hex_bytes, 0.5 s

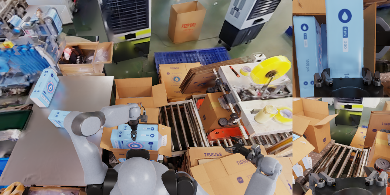R 534 1106 407, -38 58 72, 87 -3 49, 90. L -95 1137 448, -1 99 -15, -4 -15 -99, 74. Camera 1619, -1 82 57, 100 1 0

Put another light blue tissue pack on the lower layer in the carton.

80080080080080080000080774AD7E7FD8038009DA
